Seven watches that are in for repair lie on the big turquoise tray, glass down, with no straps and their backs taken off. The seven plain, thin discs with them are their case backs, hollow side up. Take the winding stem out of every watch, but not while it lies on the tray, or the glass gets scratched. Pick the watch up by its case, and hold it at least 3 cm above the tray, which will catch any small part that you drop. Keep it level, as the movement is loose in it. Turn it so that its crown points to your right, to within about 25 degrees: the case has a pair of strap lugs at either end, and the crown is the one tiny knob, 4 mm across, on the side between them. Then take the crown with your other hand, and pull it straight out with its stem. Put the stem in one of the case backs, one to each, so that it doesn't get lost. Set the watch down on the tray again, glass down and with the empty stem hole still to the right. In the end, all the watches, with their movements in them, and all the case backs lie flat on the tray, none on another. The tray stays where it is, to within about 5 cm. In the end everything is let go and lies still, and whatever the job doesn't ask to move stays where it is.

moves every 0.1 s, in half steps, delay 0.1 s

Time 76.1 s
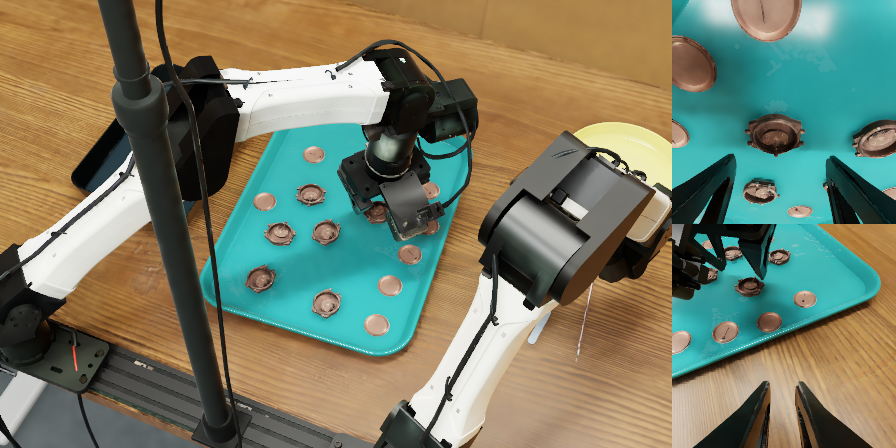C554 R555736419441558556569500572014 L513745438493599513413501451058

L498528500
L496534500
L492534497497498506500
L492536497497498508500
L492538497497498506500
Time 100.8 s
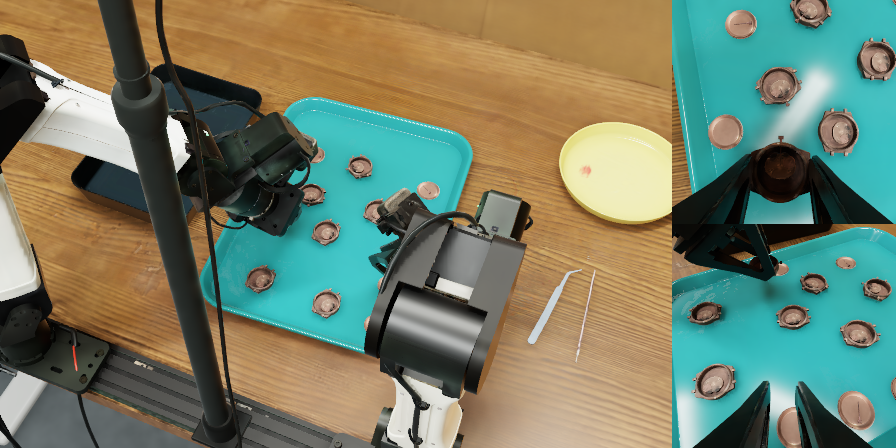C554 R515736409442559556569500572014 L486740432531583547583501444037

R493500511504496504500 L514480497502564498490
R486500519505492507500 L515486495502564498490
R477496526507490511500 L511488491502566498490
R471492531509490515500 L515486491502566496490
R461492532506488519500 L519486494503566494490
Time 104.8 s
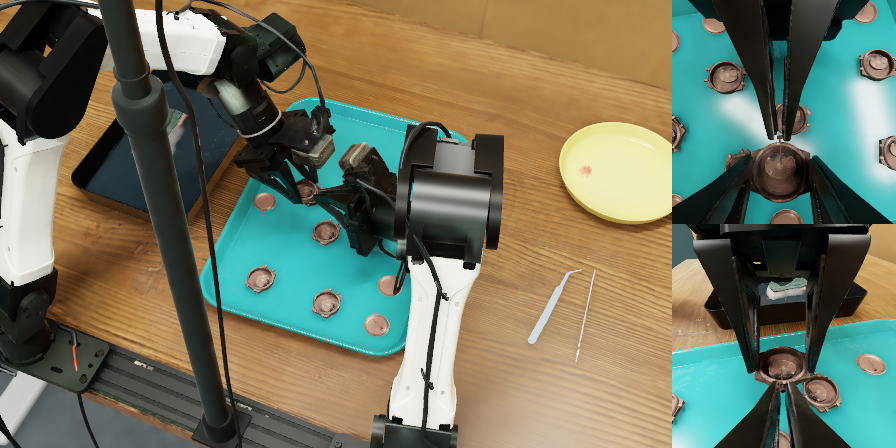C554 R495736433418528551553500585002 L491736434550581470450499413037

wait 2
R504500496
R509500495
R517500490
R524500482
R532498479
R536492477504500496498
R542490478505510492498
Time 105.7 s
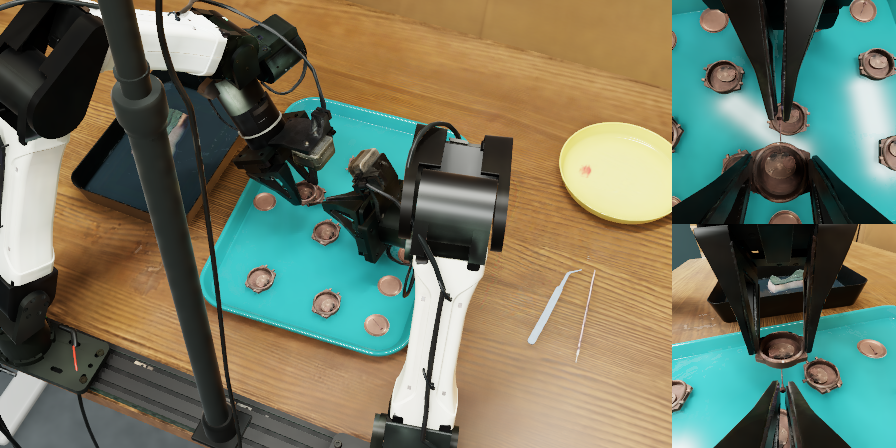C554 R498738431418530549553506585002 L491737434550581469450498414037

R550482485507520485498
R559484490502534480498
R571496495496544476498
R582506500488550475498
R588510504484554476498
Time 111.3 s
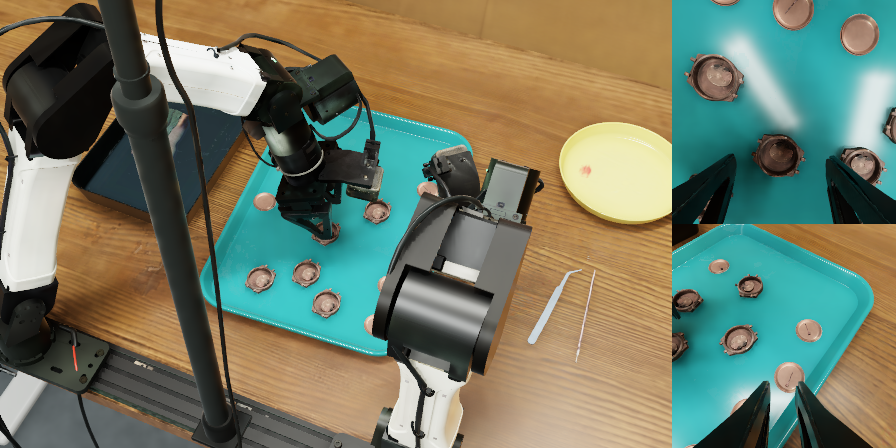C554 R533734426476564573594496534014 L500743429533594491484497401058

R475518469505468509500 L526500607508462519500
R479516472505472509500 L524502603506464517500
R484512478503480508500 L519504594507466515500
R488512483501486506500 L516504582507468513500
R489510487501490506500 L513504570507472511500
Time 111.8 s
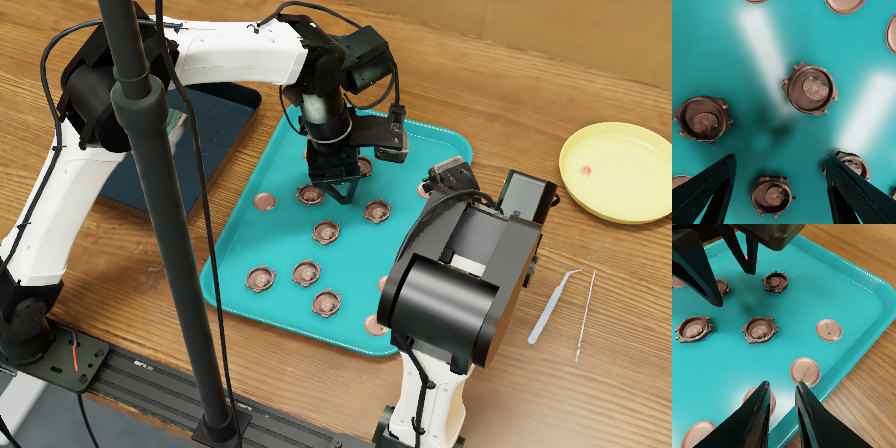C554 R532736423465561571588497547014 L505743444521598498504497400058

R493510489501492506500 L510504561505474511500
R493510489499494506500 L507502555505478509500
R495512489499496506500 L505504553505480507500
R495508491499496506500 L503504549505482507500
R495508491 L502504546505482507500
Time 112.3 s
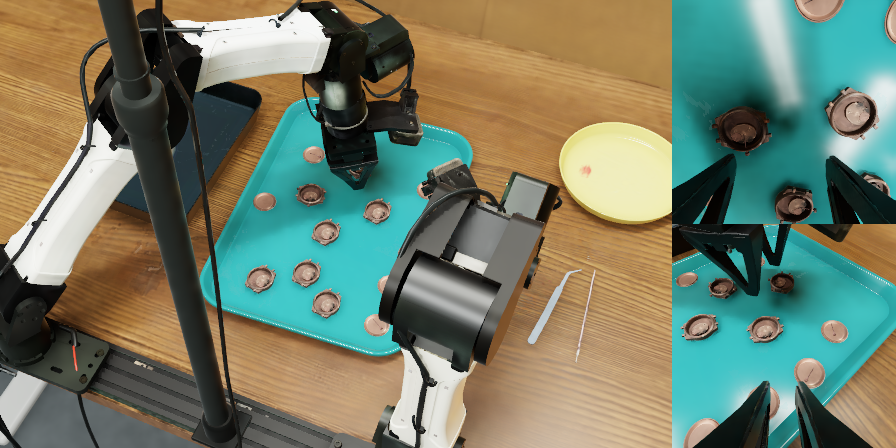C554 R531736422462560570587498549014 L508744450515599500516498401058

R495506493 L502506544503482506500
R496504496 L500506544503484506500
R498506496 L498504540504488504500
R498506496 L497504534506490501500
R498506496 L495502530506492501500
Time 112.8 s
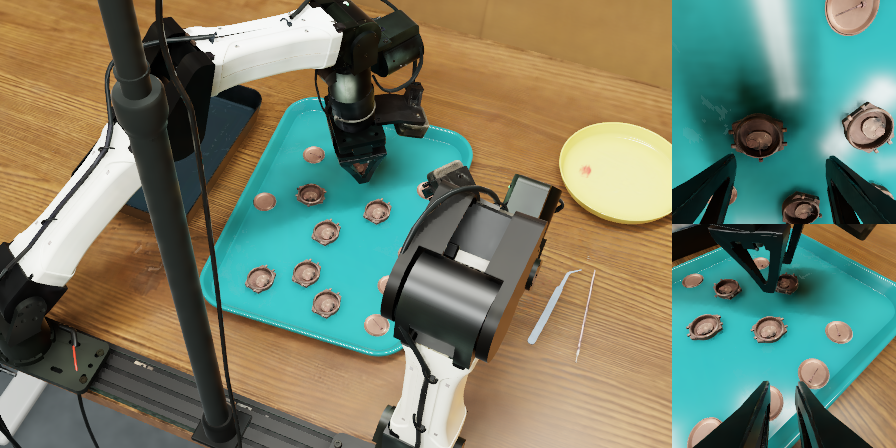C554 R530736422460559570586499550014 L509745453511599500522498402058

L492502525504494500500
L494502526504496500500
L494502526504496500500
L496502522
L497502514
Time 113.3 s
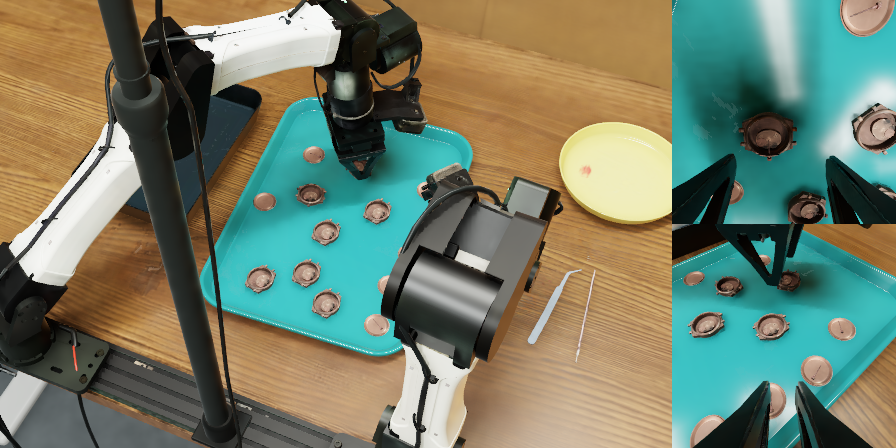C554 R530737421460559570586500550014 L509745455511599502524499403058

L499502506
hold
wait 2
L504510500
L506518503
L506518503
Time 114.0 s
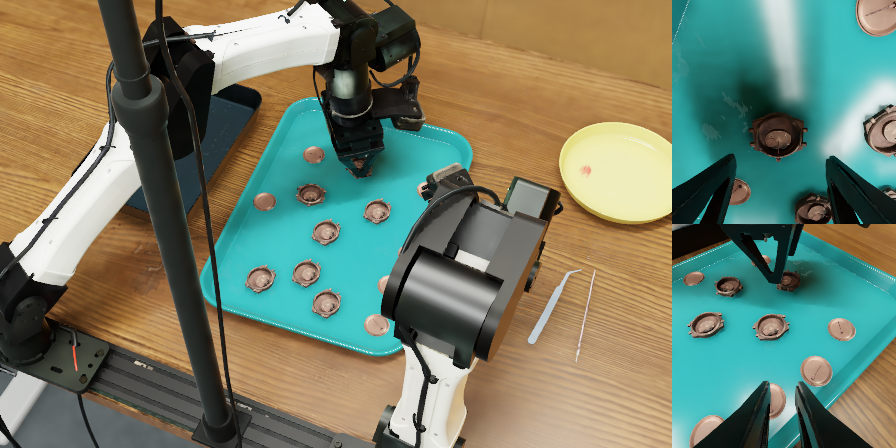C554 R530737421460559570586500550014 L509746457510599503525500403058

L506518503
L508514503500498498500
L508514505
L506510503
L504512500
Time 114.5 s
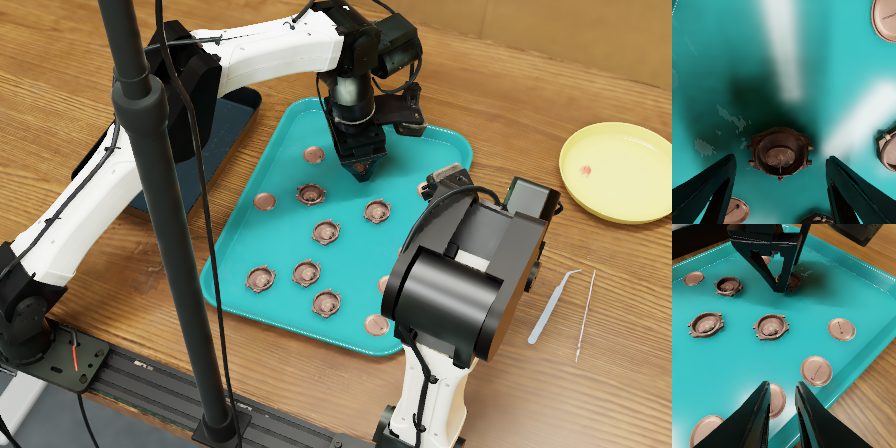C554 R530737421460559570586500550014 L509749457510599502525500403058

L506514503
L506512503
L504508500
hold
L504498500
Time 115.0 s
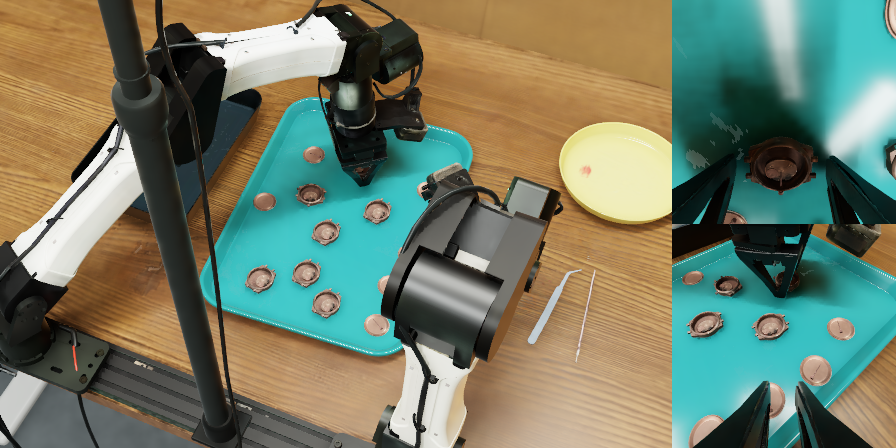C554 R530737421460559570587499550014 L510752457510600502525500403058

L504498500
hold
hold
hold
hold
L500498500500500500469
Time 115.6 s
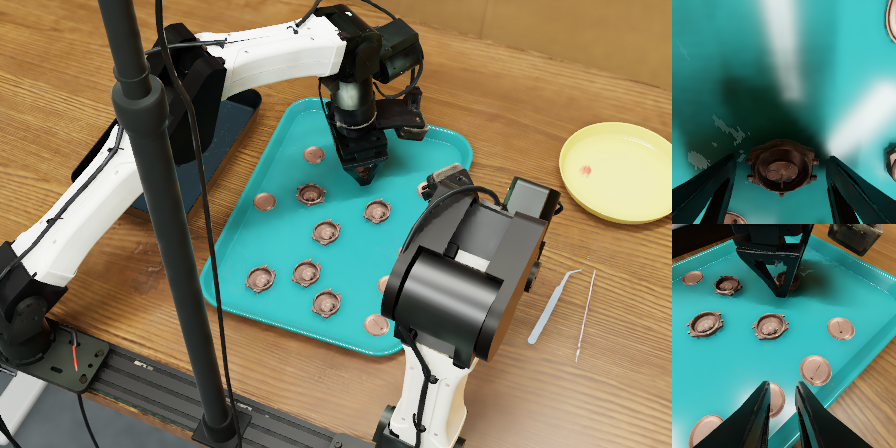C554 R530737421460559570587499550014 L510752458510599502526500403058

L500498500500500500469
L500498500502500500485
L500500500502500500492
L500500498500500500492
L498500496500500502492
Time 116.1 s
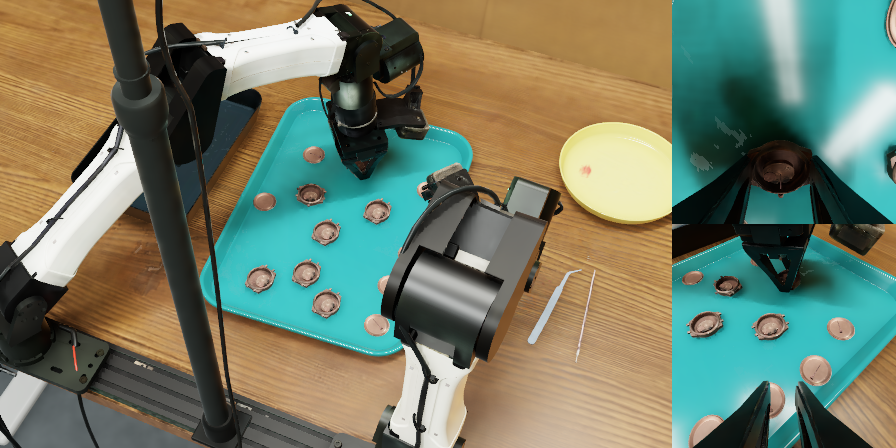C554 R530737421460559570587499550014 L510752458511599503526500403037

L498488498
L498476498
L498456496500488500490
L501444494502476498490
L495436489502462498490
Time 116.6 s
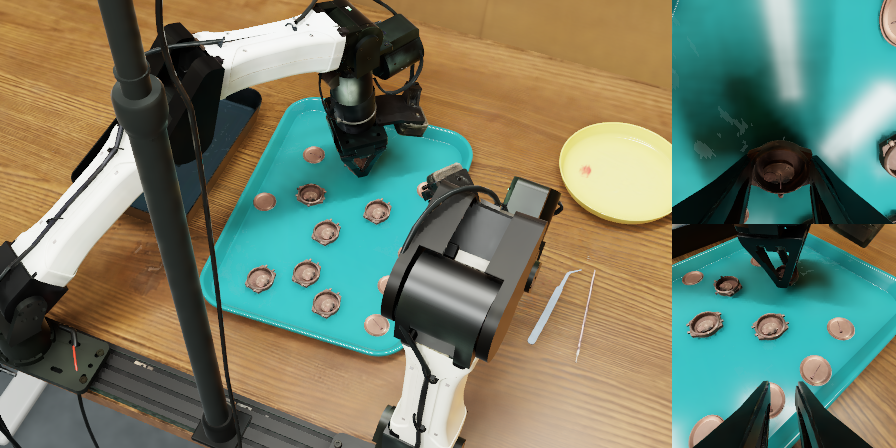C554 R530737421460559570587499550014 L509749457509600502529499404037

L495422487505452494490
L493418485507446493490
L490424479507444493490
L483448470504444496490
L483470466502444498490
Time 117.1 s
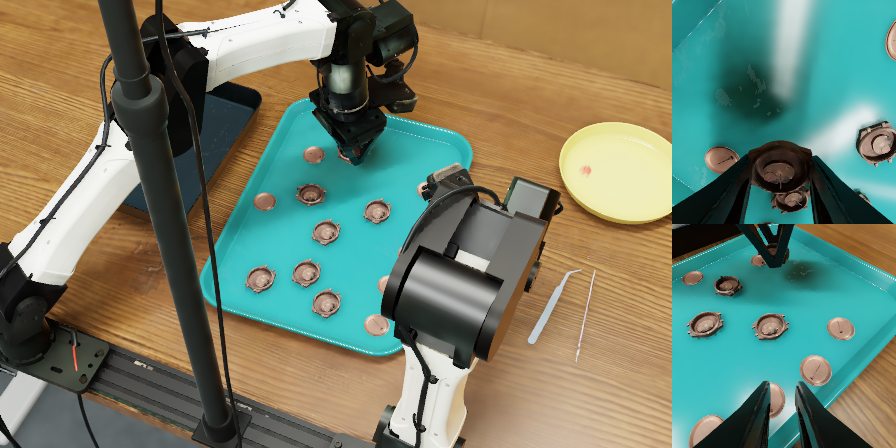C554 R530737421460559570587499550014 L507741456507600505556500417037

L481480464502442500490
L481478466504442498490
R494498501502496500500 L483472470504442496490
R488498503506494503500 L483468470506442497490
R476498504508490505500 L483468470506442497490
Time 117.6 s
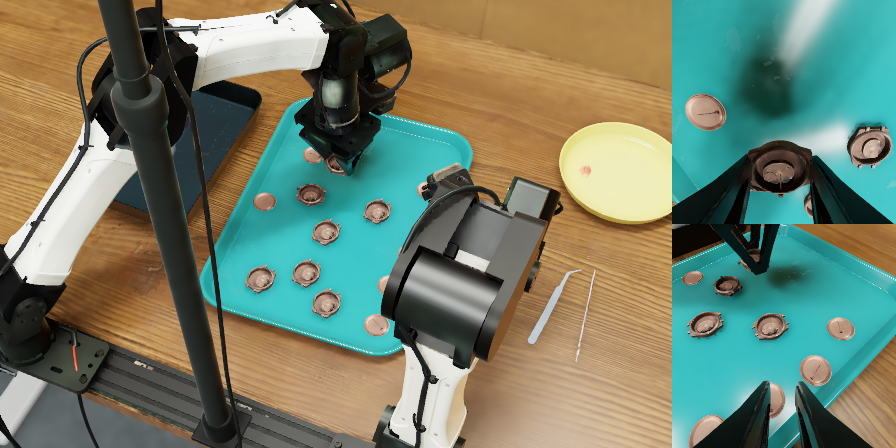C554 R531737421460559570587499550014 L503742451503600507582502443037

R462502500507486509500 L483472470504442498490
R446502501507482513500 L483474470504440498490
R438500502507480513500 L481476472504440496490
R431500504507482515500 L481476470506440497490
R429500503505482515500 L483476472506442497490
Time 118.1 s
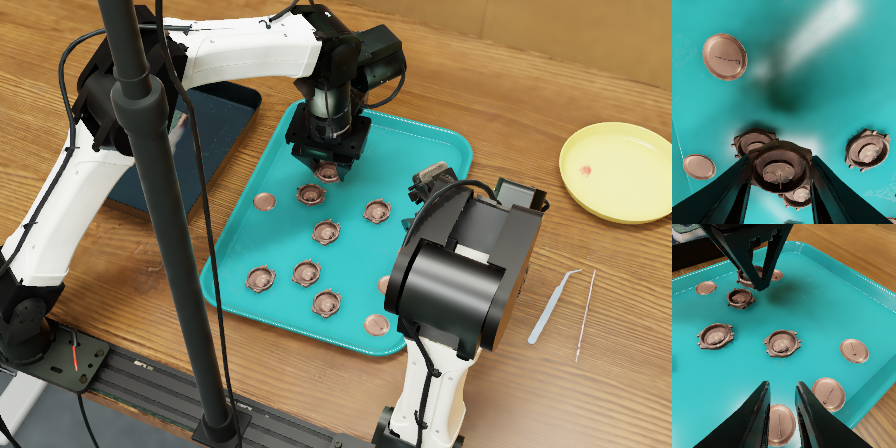C554 R525736424455553572583495556014 L500741447499600508597503476037

R427502503502482516500 L483476472506442499490
R429502505502484516500 L483478472506442499490
R431504506502484516500 L481478472506442499490
R435506504500484516500 L479478472504442498490
R441506504499484514500 L478476474504442498490
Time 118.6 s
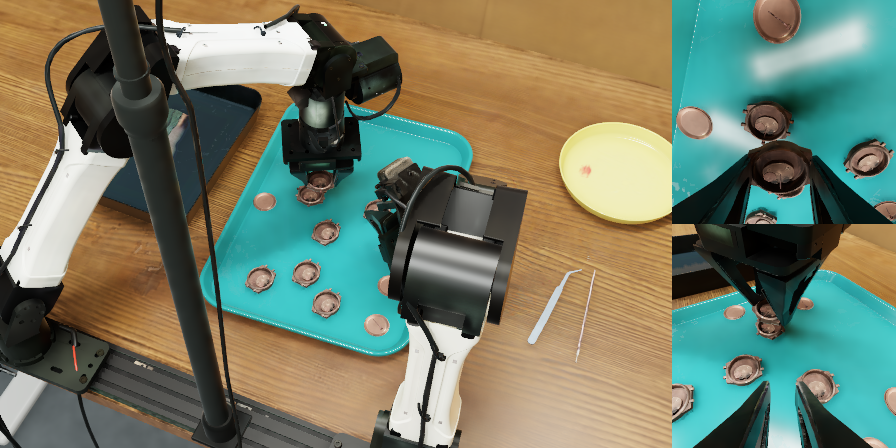C554 R512736427445544571577495563014 L497741444494599509599504512037

R443504505501482514500 L478478474506442499490
R449502505503482514500 L479480472506442499490
R455500506503482514500 L479480470504442498490
R461498508503482514500 L481480472504442498490
R463492511505482513500 L480480474504442500490
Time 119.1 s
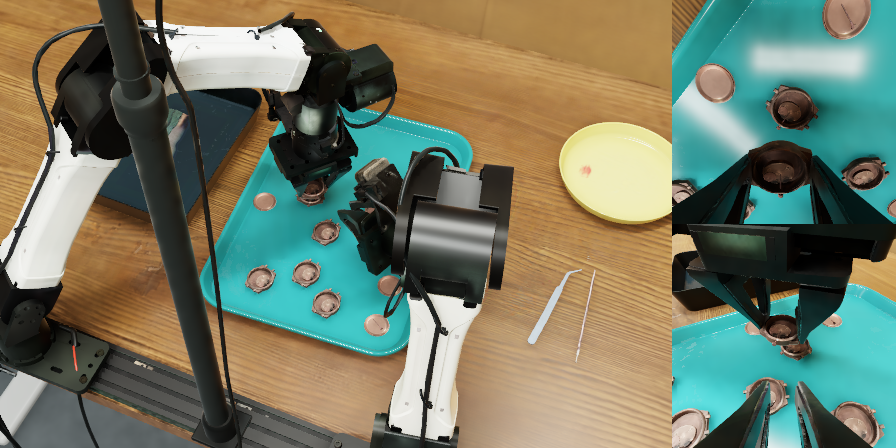C554 R504737428436539566572498570014 L494740441492599507588504547037

R464488517509480513500 L484482478504442500490
R466484519511480513500 L488482483504444500490
R474488516507484511500 L491484487504458500490
R475490512503486508500 L493484487504468500490
R477488514505488507500 L497484490504474498490
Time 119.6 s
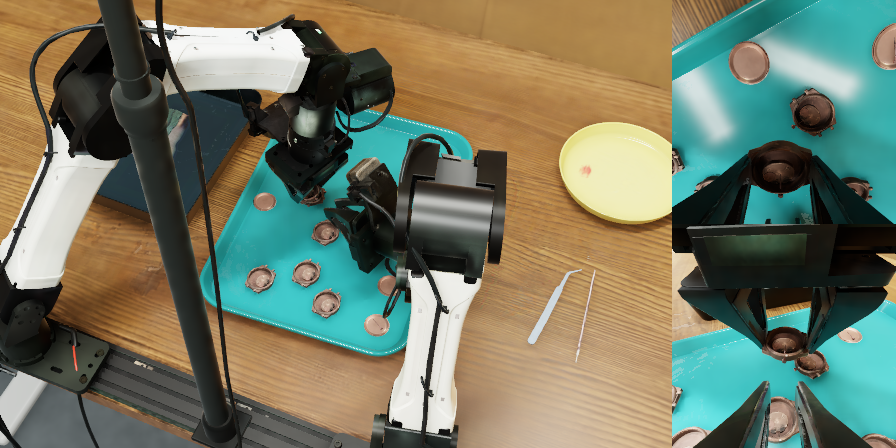C554 R499738429429532562566500575014 L491740440489599505568504573037

R476486518507488507500 L497484490502478500490
R476490518504490504500 L497484490502486500490
R476490518502492504500 L501484492502492498490
R480490516504494502500 L503484494
R487492513 L503484494
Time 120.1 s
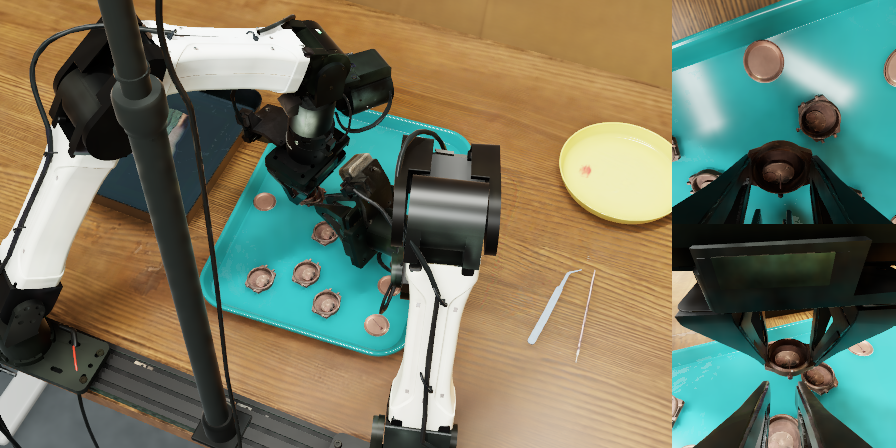C554 R496737431426530560563501578014 L490740439487599504559504581037

R493494513 L503484494
R493494513 L503484492
R493494513 L503484494
R495492514 L503484494
R495494510 L500488496
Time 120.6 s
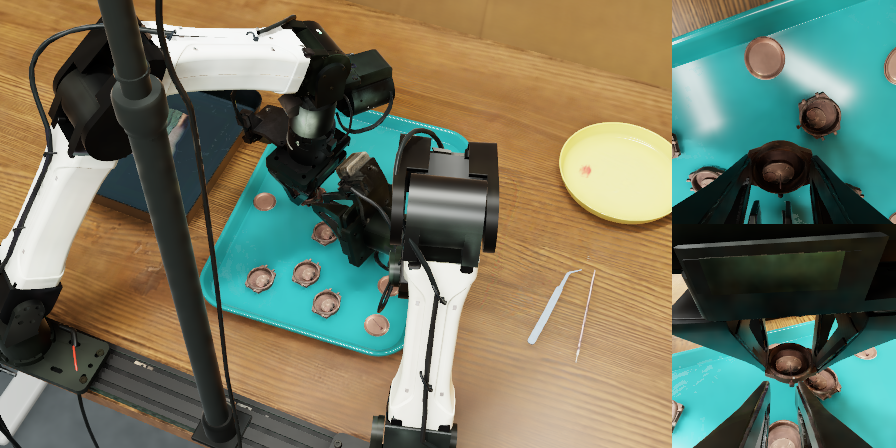C554 R495737432425529560563501578014 L491739439488599504558504581037

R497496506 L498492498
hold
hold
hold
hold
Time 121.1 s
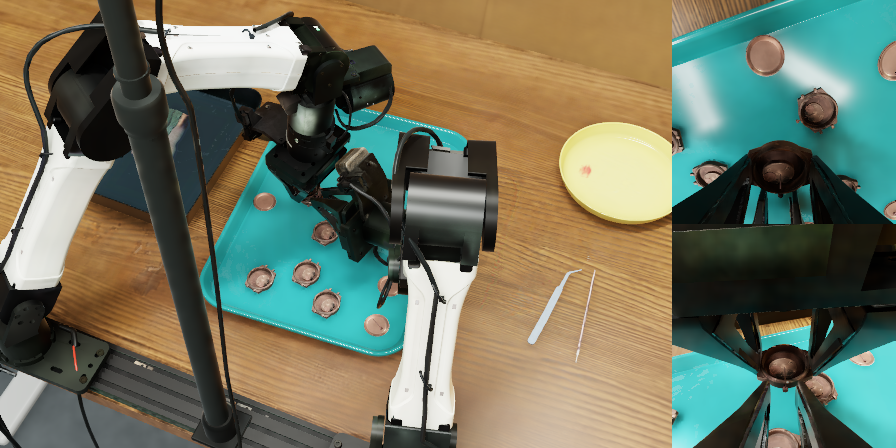C554 R495736433425529560562500578014 L491737439489599505559502581037

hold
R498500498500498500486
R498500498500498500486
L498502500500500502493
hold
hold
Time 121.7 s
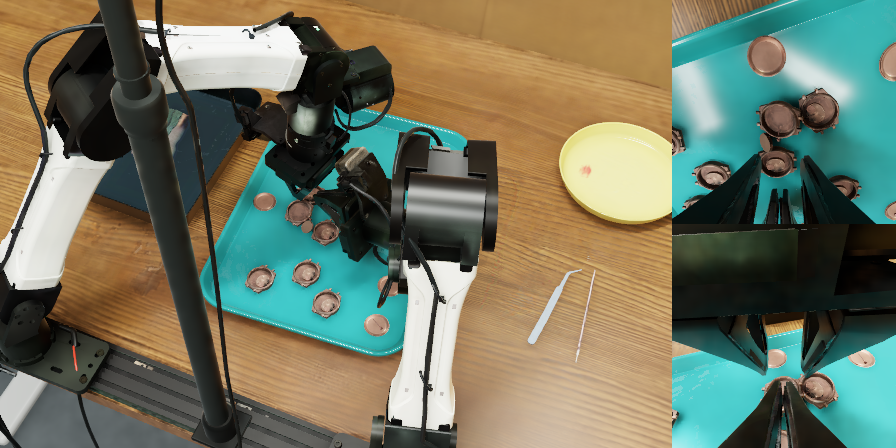C554 R495736433425528559562500579000 L491737438488599505559503581027

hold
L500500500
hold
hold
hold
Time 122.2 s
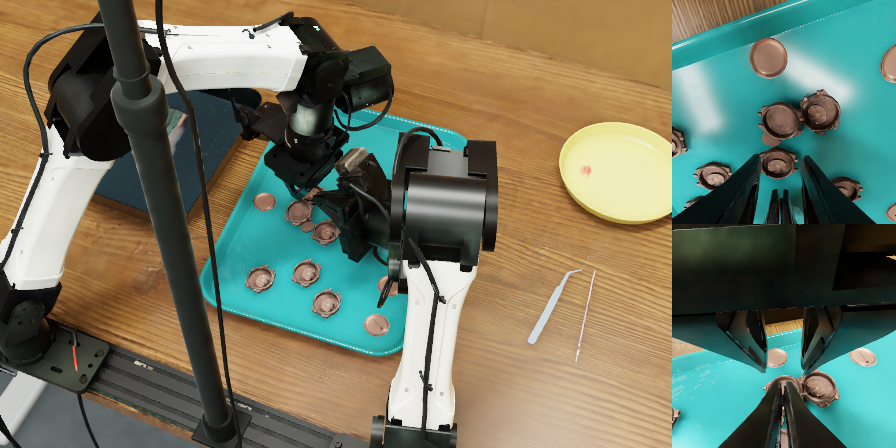C554 R495736433424528559562500579000 L490737438488599505559503581027

hold
R510500499500500500514 L502502502498512498532
R522498498498500500514 L503504506496522496532
R545496496500500498510 L503508508495536493515
R564488498 L501510510493544491500
R580476500510500497500 L497514508489550491500
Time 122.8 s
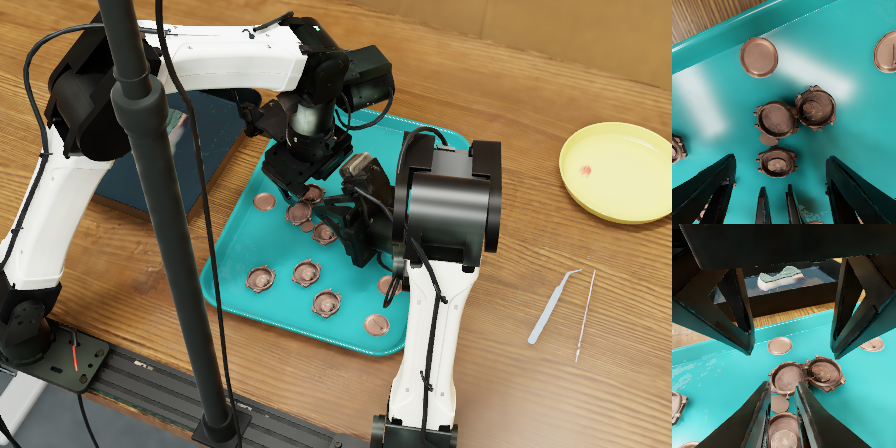C554 R497739431424532556561506579013 L492738439490599506567502575058

R579468497515498495500 L493512509487550493500
R556462501521496494500 L493508507489538493500
R546462502523494492500 L495508508489540493500
R542468500517494494500 L495512506487540493500
R540470502517498494500 L493512505488534495500
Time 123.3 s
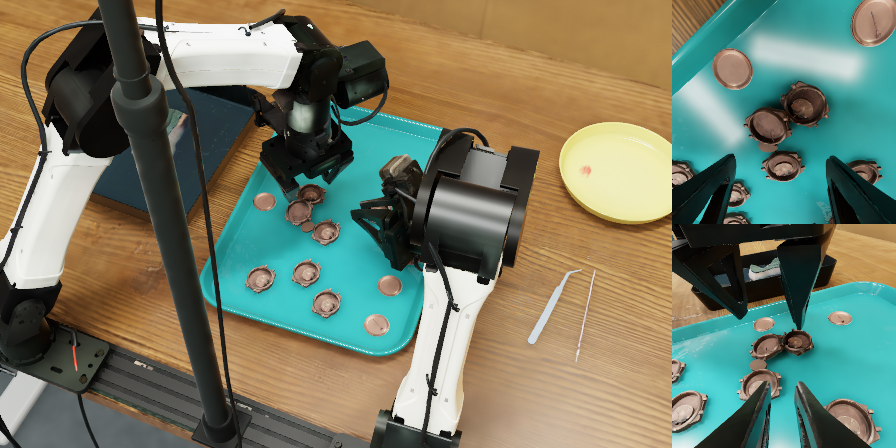C554 R509739429424534555561509579013 L492739440494600504584503555058

R534468505521498494500 L495514508486536495500
R528470505516498496500 L497518510487542493500
R524472504515500495500 L499520512484548495500
R518474506513500495500 L499524514482552494500
R514476503510500497500 L505526515482552494500
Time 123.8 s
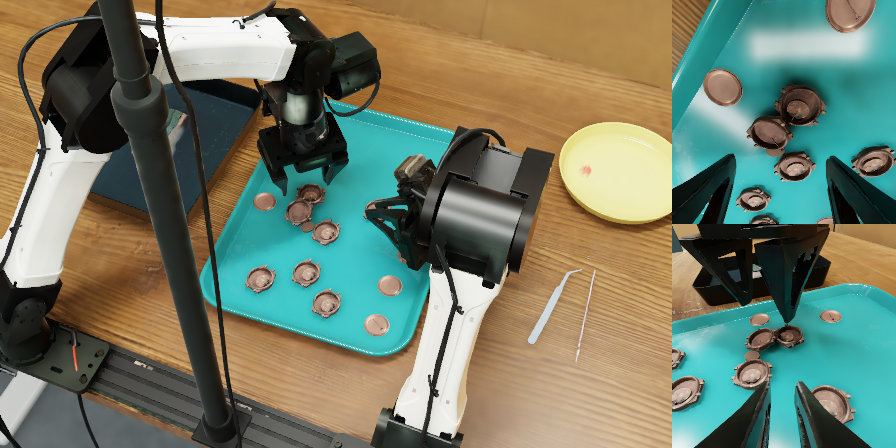C554 R513738429423533555560505580013 L492739441497600500594503533058

R514476505510502497500 L503530514480554496500
R514476505510502499500 L503528514482554496500
R514476505510502499500 L504528516482554496500
R510480505508502499500 L505526515484548496500
R506488503 L505526515484542496500
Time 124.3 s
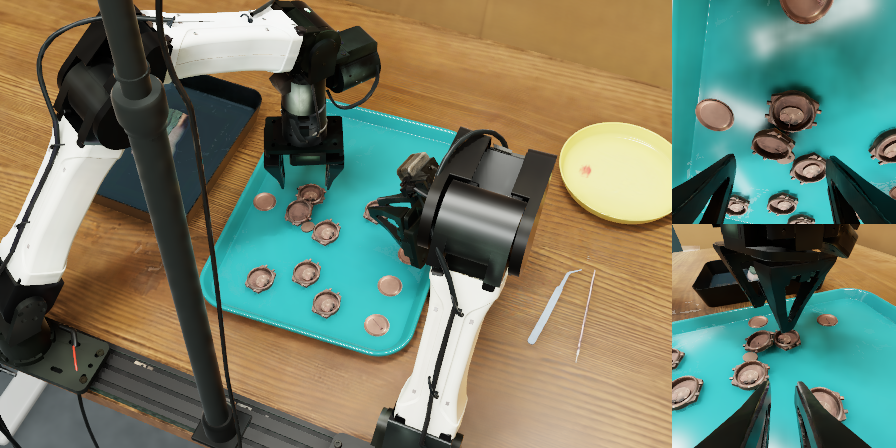C554 R514736429424532556560502580013 L492741442496600493600504502058

R502496500 L503524510486528497500
L503522510490516495500
L501520508492508495500
L501518506492504497500
L499518506492500497500
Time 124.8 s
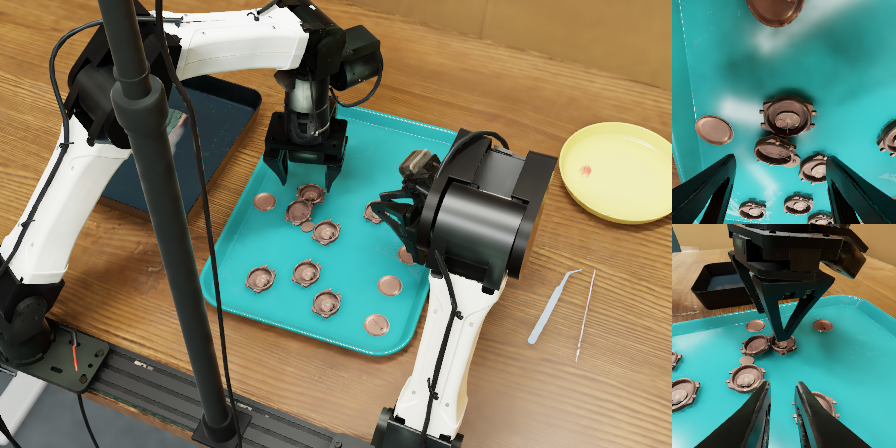C554 R515735430424531557560500580013 L492742443495599491599504487058

L501518506492500497500
L501516506494500497500
L502510504
L504504500
L504500500
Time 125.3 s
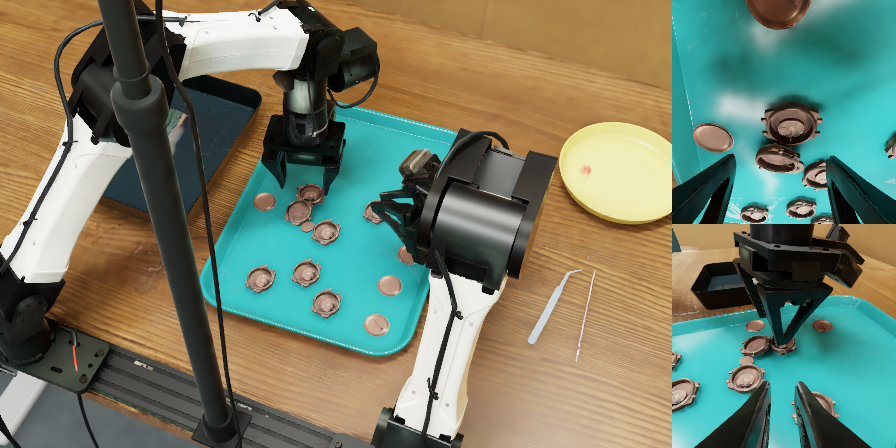C554 R515735430424531557560499580013 L491744443495599487599503486058

hold
hold
hold
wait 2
L504510504
L505518509
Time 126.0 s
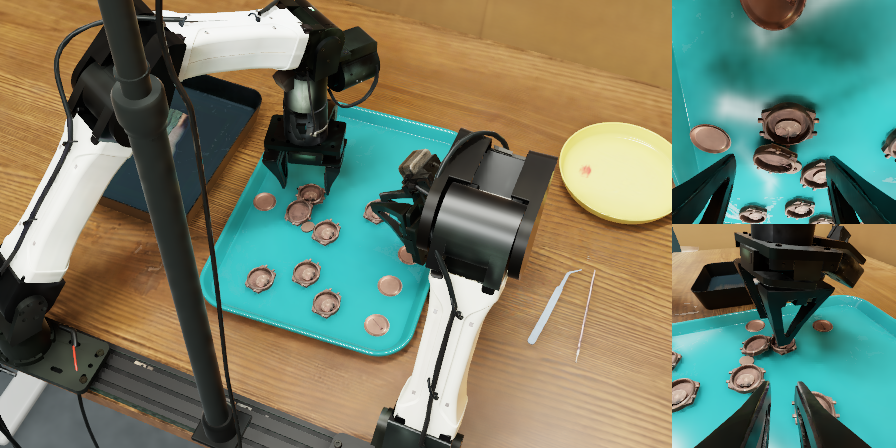C554 R515735430424531557560500580013 L492744443496599487599502486058

L503518506
L502518504
L503516506
L503516506
L502514504
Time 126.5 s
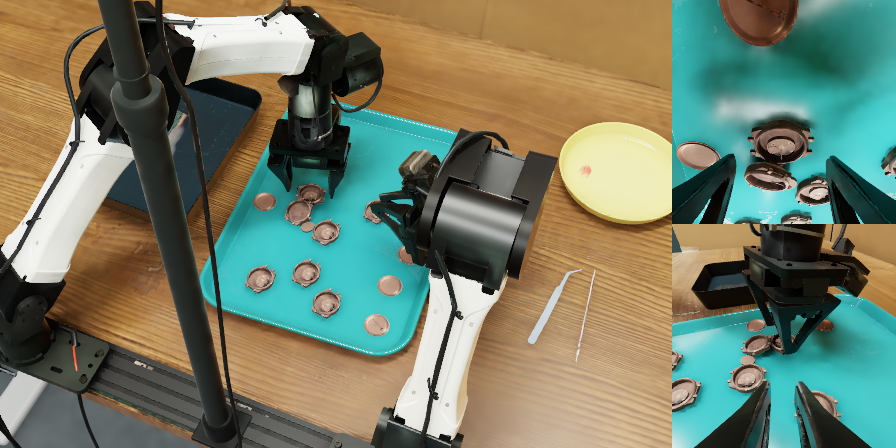C554 R515735430424531557560500580013 L493748444496599487599502486058

L502514504
L501514506
L502512504
L498508502
L498504502
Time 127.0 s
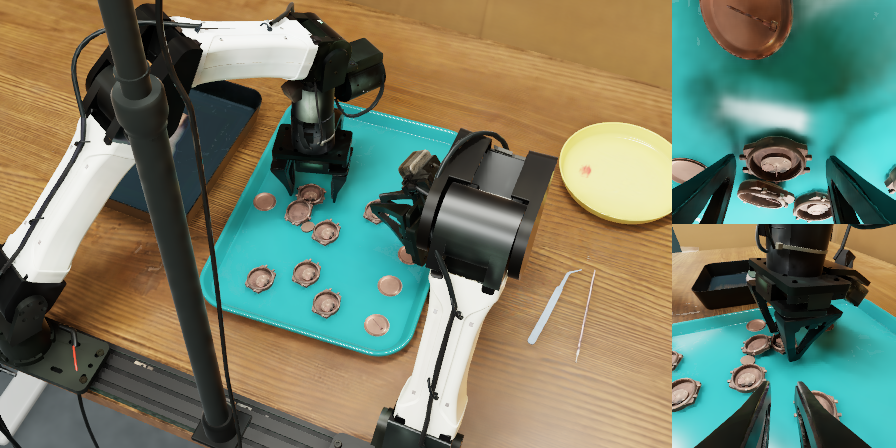C554 R515735430424531557560500580013 L494751445496599487599502486058

hold
hold
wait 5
L498500500500500502469
L498500500500500502469
L498500500500500502485
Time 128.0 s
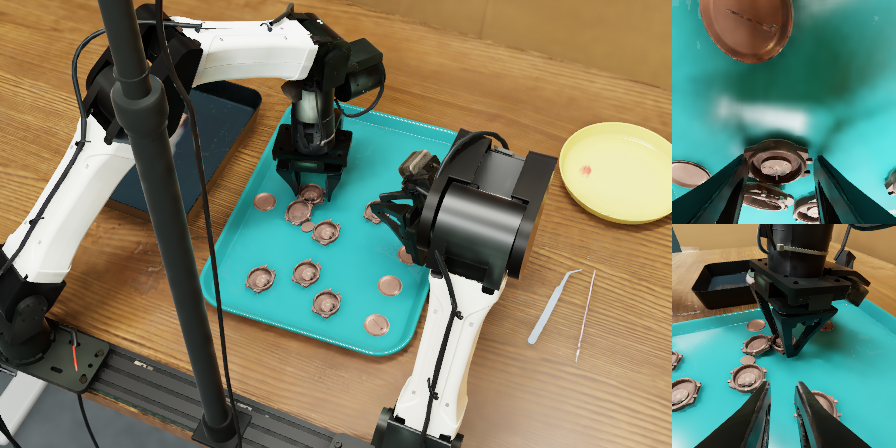C554 R515735430424531557560500580013 L494751445496599487599502486040

L500500500500500500491
L502500500500500500491
L500500500500500500491
L502500504
L503498508
L505498513
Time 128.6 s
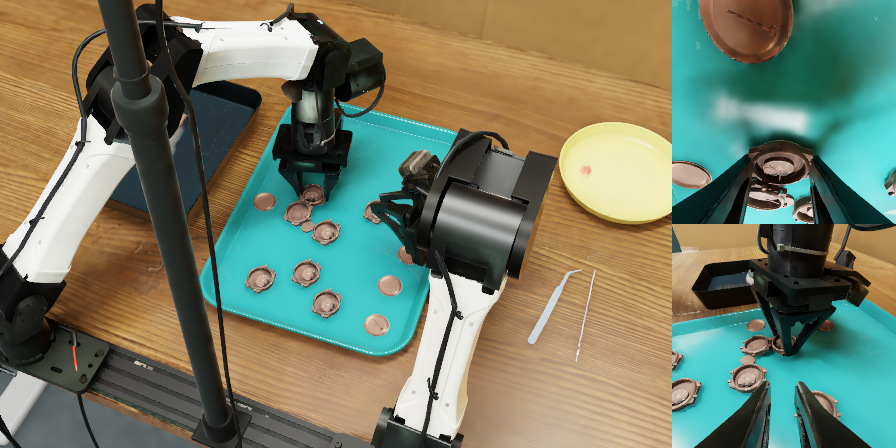C554 R515735430424531557560500580013 L494751445496599487599502486037

L507498515
L505494515
L504494516
L505482513
L505470511
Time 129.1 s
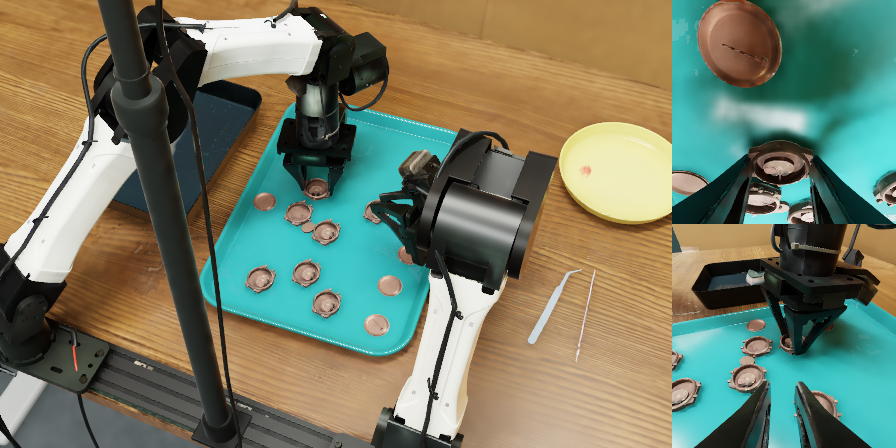C554 R515735430424531557560500580013 L495751448497599487599502487037

R498500504 L510454505500490500490
R495500510 L514444501502478498490
R491502515 L515444495502464498490
R484506519 L513444489500454498490
R482508520496498504500 L515448487500448498490
